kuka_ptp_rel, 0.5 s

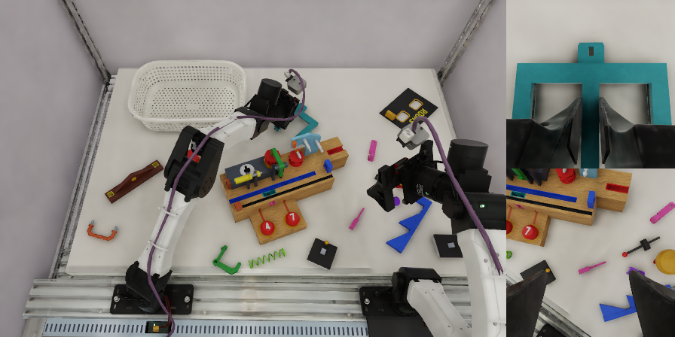R joints -3 44 56 -53 -31 -21, 213 -236 234, 66 49 -57, 56 -83 -6, 91. L joints -31 143 111 0 11 8, 553 -52 33, 62 -59 -51, -69 -72 -1, 18. Camera -182 46 958, 50 1 -86, 1 -100 -1

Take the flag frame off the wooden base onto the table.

R: PTP_REL {A1 0.00, A2 0.00, A3 0.00, A4 0.12, A5 0.11, A6 0.00}
L: PTP_REL {A1 -0.05, A2 0.06, A3 -0.19, A4 0.15, A5 -0.06, A6 -0.02}
L: GRIP(4.1)
